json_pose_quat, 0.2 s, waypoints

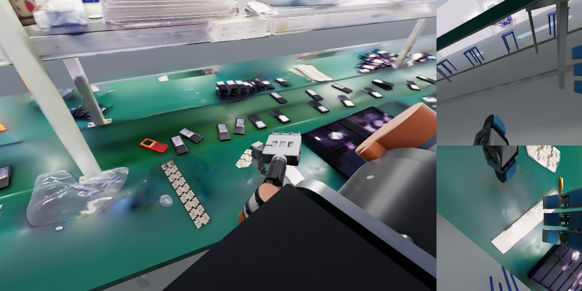R 367 -518 87, -18 -5 -98, 8 99 -7, 70, tips -100 -54 143, -118 -139 144, -92 -158 142, -64 -173 139. L 298 482 -146, 88 30 -38, 29 -95 -8, 144, tips -104 35 147, -157 205 127, -127 221 127, -95 235 127. Base. Head -40 43. Camera 112 -39 662, 56 -47 -68, -64 -77 0
{"right": {"position": [0.367, -0.518, 0.087], "rotation": [0.088, -0.041, -0.995, 0.031], "gripper": 0.070, "thumb": [-0.100, -0.054, 0.143], "index": [-0.118, -0.139, 0.144], "middle": [-0.092, -0.158, 0.142], "ring": [-0.064, -0.173, 0.139]}, "left": {"position": [0.298, 0.482, -0.146], "rotation": [0.114, -0.823, -0.101, -0.547], "gripper": 0.144, "thumb": [-0.104, 0.035, 0.147], "index": [-0.157, 0.205, 0.127], "middle": [-0.127, 0.221, 0.127], "ring": [-0.095, 0.235, 0.127]}, "base": [0.000, 0.000, 0.000], "head": [-0.696, 0.750]}

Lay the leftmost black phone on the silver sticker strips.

{"right": {"position": [0.367, -0.518, 0.086], "gripper": 0.069}, "left": {"thumb": [-0.105, 0.035, 0.147], "middle": [-0.127, 0.222, 0.126]}, "base": [0.008, 0.006, 0.016]}
